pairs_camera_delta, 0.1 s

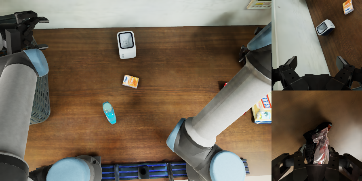R 580 -156 1010, -2 38 92, 93 36 -12, 43. L -314 -199 672, 55 -31 78, -27 82 51, 85. Camera 894, 2 -37 -93

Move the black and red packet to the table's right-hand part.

R: position x=+0 y=+0 z=+0 rotation rx=-0.1 ry=+0.0 rz=+0.0 grip=+40 | L: position x=+0 y=+0 z=+0 rotation rx=+0.0 ry=-0.1 rz=+0.0 grip=+1
